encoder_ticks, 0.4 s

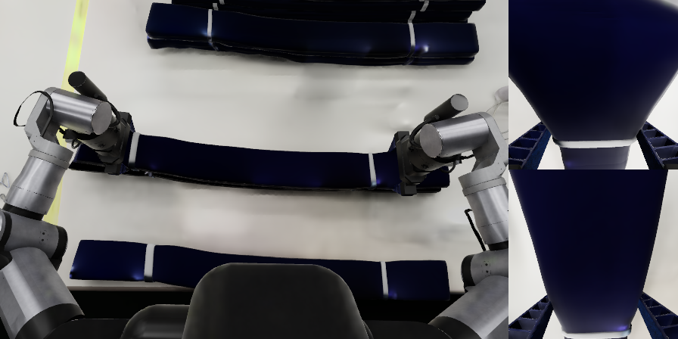R joints -38 -61 26 -80 -70 86 14, 382 -377 83, 0 0 -100, -100 -3 0, 96. L joints -48 54 -31 -71 65 89 -11, 429 336 83, 0 0 -100, 99 -11 0, 95. Camera 159 -9 1003, 24 0 -97, 1 -100 0
1617,1351,2345,1133,1257,3031,2206,96,1505,2658,1695,1244,2791,3058,1925,95

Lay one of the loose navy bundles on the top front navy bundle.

1618,1361,2351,1149,1264,3020,2197,54,1508,2649,1691,1261,2786,3045,1934,55
